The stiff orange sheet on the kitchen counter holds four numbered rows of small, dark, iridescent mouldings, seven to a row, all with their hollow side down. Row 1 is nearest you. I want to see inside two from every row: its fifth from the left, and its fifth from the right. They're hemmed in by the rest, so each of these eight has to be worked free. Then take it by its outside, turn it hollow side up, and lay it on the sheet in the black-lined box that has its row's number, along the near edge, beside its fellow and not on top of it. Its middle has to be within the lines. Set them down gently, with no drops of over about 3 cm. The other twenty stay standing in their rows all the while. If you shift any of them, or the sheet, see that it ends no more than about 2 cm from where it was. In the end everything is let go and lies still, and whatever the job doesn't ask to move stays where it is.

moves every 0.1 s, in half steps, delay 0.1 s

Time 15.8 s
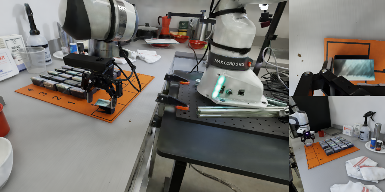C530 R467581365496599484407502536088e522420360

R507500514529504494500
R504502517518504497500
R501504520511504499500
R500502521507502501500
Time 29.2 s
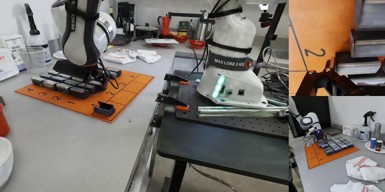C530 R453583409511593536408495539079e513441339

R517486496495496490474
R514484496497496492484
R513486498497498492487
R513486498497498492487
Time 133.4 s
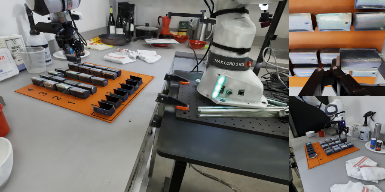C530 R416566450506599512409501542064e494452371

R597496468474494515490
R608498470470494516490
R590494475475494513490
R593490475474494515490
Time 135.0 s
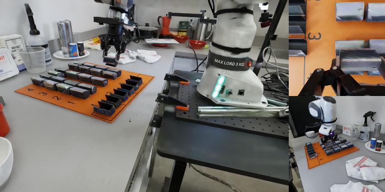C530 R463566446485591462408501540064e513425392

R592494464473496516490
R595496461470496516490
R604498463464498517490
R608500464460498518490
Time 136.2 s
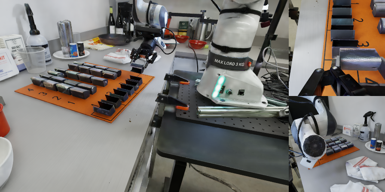C530 R496571440466554423408499540064e517437421

R513552485489494504490
R509546487494494500490
R509536489
R510528488
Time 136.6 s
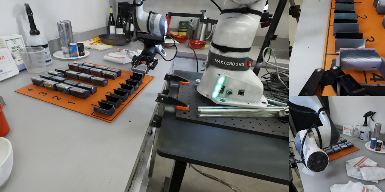C530 R496578440466549420408499539064e514445427

R512522489
R512520489
R513518488
R513520488
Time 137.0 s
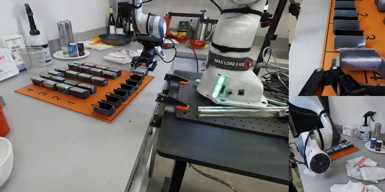C530 R496579440466549419408499538064e514447428

R513520488
R513522488
R513522485498498499524
R512522484498498499524
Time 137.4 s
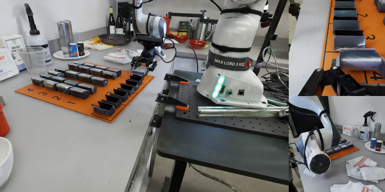C530 R496579440466548419408499538064e514447428

R512522484503498497523
R514518483504498495515
R515514486519498490506
R516512488533498484500
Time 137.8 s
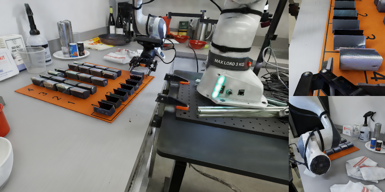C530 R496581440466548419408499539088e513447427

R516510485545498478500
R518500479551498475500
R519492475554500475500
R522488474552502474500
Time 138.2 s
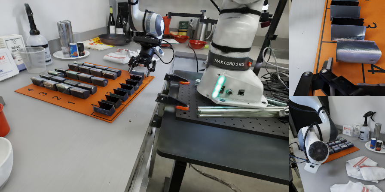C530 R495584442471565430407498537088e511442419

R527486475552504474500
R531486477551504475500
R534486479551506475500
R535484481551504475500
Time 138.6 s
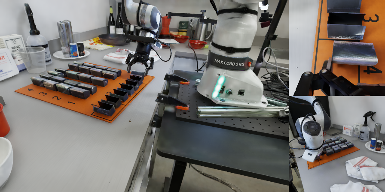C530 R494583442479584450407498536088e511432405

R537486482551504475500
R539486483551504475500
R539488486551504475500
R540488487552502476500
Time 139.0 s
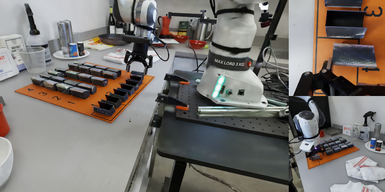C530 R493582442488595473407499537088e513425392

R540490490548502478500
R540490490541502480500
R541492493529500485500
R540494497518500489500
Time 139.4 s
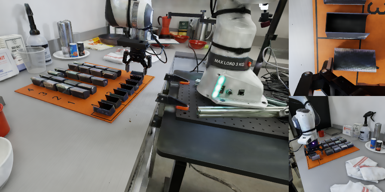C530 R494582441496600493407499538088e513424382

R540496500512500492500
R539496504508502494500
R537496503508500494500
R536496502507500495500
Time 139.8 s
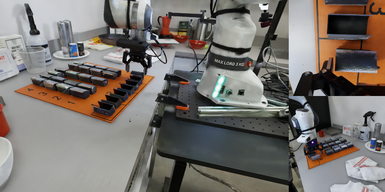C530 R494581441498600497407499538088e513424380

R531496498507500495500
R518496494
R507496492
R498496496
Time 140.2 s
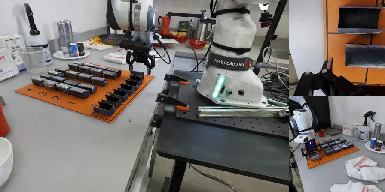C530 R499581441501600500408501538088e513424379

R496496499
R496496502
R499496502
hold
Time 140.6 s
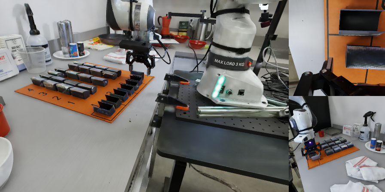C530 R499581440501600501407500538088e514423378

hold
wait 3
R489502501498504499500
R479502500498508499500
R479502500498508499482
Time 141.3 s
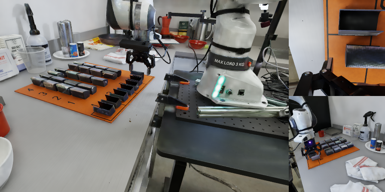C530 R498581440500600501408500539088e514423378

R482504500498506499482
R490504499498502499467
R494504500497502497476
R494500500497500497485
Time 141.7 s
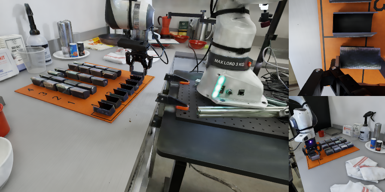C530 R497580440499600501409499541065e514423378

R494496500496500499487
R494492498482500506487
R494488495468500512487
R493488496456498517490
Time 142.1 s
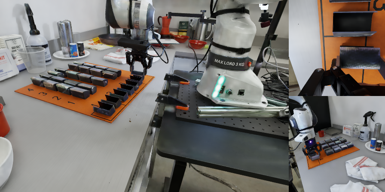C530 R497580440499600498409499542064e515423379

R490488502449496522490
R490490505446496525490
R490492505446496525490
R494496500448494524490
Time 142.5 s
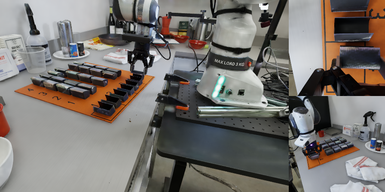C530 R496579439488596475409500542064e517421389

R497500497446494522490
R501508493446492519490
R506518490446490517490
R510524488447490515490
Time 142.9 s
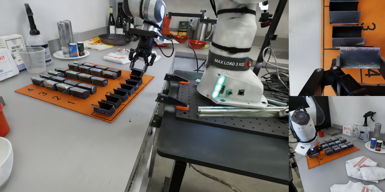C530 R495575438474583451410496542064e518424402

R513528485446490514490
R516532485446490514490
R516534485444488515490
R517538486448488514490
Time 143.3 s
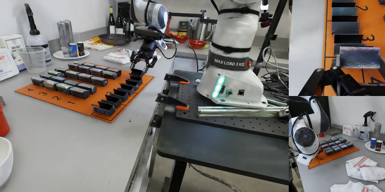C530 R495575436466565432409496542064e516432414

R516540488451488511490
R516536488465490504490
R513532488476490500490
R510526488484490497490
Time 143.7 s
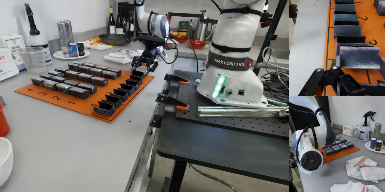C530 R496579436462549422409496542064e514443425

R508518488490490496490
R509514489490492496490
R512512489491492495490
R515514489491492495524
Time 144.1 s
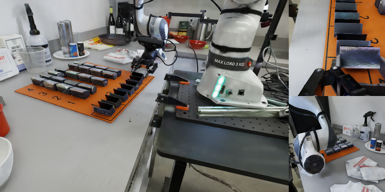C530 R496580436463548420409496541064e513446426

R515514489491494495524
R515514489491494495524
R515514489491494495515
R515514489491494495506
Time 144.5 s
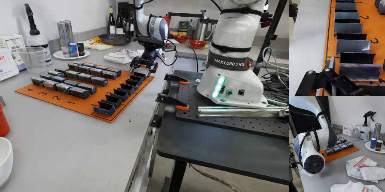C530 R496580436463548420409497540085e513446427

R511512491491494495500
R507508495493496496500
R503504500
hold
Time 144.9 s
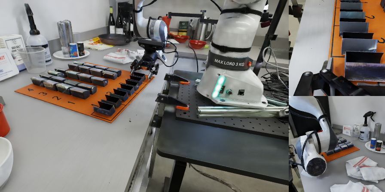C530 R498582434466546418407499538088e512449428

R497496503
R497494500
R497494500
R498496499
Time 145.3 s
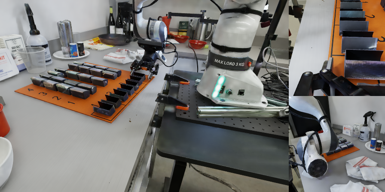C530 R498583434467545417407500538088e512450428

R498496499
R498496499
R498496499
R498496499
R498476499510500498500
R498454499519500493500
R501430498532502488500
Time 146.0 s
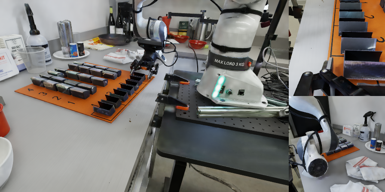C530 R497582435467546417407500538087e513448427

R503410497543502481500
R488414490548502481500
R472426484551502481500
R447454478546502484500
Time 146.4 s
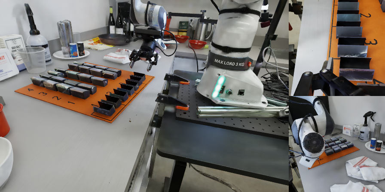C530 R496572437471563427407501537087e515433415

R433476476542502486500
R431494482536502486500
R427502490534504485500
R422506496533504486500
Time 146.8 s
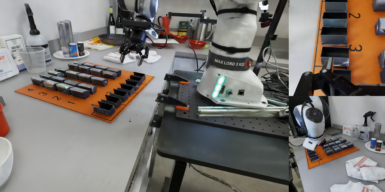C530 R484567434477578441407501537087e520422401

R416508499535504488500
R439506500525504493500
R434506503525504493500
R428508506528504492500
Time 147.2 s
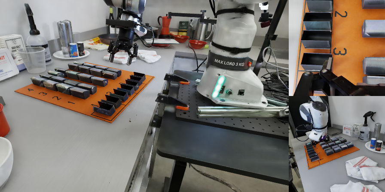C530 R473567432482586453407502537087e519420393

R414508507532504491500
R432508505526502491500
R431512503526500488500
R430518511530500487500
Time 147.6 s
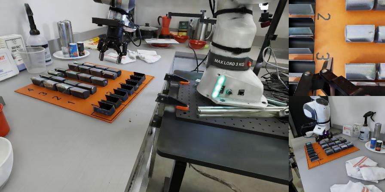C530 R461565431484591463408500539087e518420388

R419520514534500485500
R436522513527500487500
R431522512527500487500
R427522516530500487500
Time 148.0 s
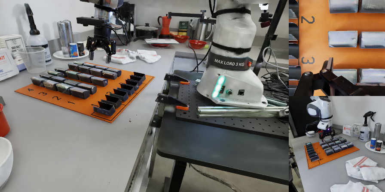C530 R450565430489596474408500540087e515423382

R415520519534500485500
R433518519529498488500
R427520516530498489500
R425520519532498488500
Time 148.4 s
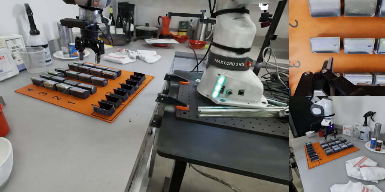C530 R439566430494599484408501540087e510428376

R412516522536498486500
R430516519530498489500
R426516515530498487500
R423516515530498487500
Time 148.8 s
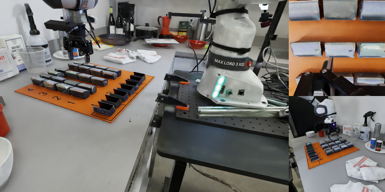C530 R428566430499600497408500540087e505434370

R410514515533498484500
R429512512527498487500
R424514511529498485500
R419514511530498484500
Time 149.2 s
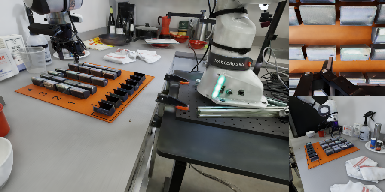C530 R417566430504600509409499541087e500443365

R413512512533498484500
R431512509525496487500
R440524508526496485500
R448530508526496485500
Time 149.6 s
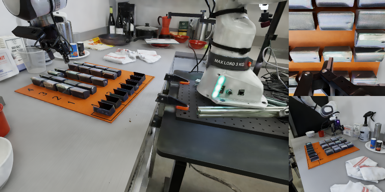C530 R407567430509597521409500542087e496453362

R451532508526496485500
R458530506520496489500
R469532505515496492500
R479532506511496494500
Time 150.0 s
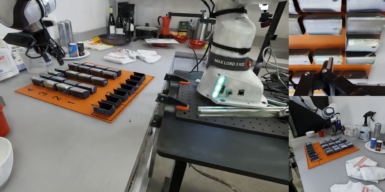C530 R401569430513594530409499542087e493462362

R486530507507496495500
R490528505504496495500
R492528503502496494500
R492528501501496496500
